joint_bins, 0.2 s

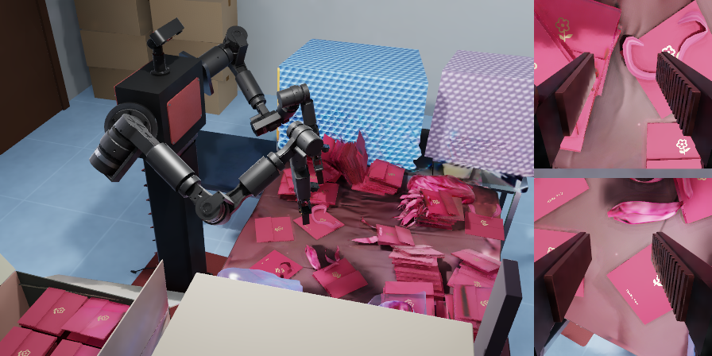R joints -35 62 76 -86 61 113 20, 511 -151 198, 5 19 -98, 51 -85 -14, 46. L joints 23 108 -77 -77 -8 127 -78, 485 146 155, 19 6 -98, 41 -91 2, 49. Camera 866 -1473 1280, -28 77 -56, 94 34 0

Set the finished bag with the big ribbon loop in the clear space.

129 131 126 132 126 125 124 144 129 128 130 129 127 125 132 150
